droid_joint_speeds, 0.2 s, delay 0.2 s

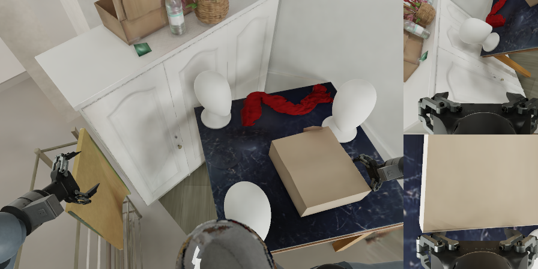R joints -146 4 93 73 1 33 -41, 390 -639 64, 39 17 -90, 91 9 41, 103. L joints 137 -14 -147 -126 -32 30 63, 408 309 472, 75 -32 -57, -65 -23 -73, 103. Camera -8 8 1117, 58 -4 -82, -17 -98 -8

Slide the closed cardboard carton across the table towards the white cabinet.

[0.00, 0.15, 0.01, 0.22, 0.11, -0.17, -0.02, 0.00, 0.00, 0.00, 0.00, 0.00, 0.00, 0.00, 0.00, 0.00]
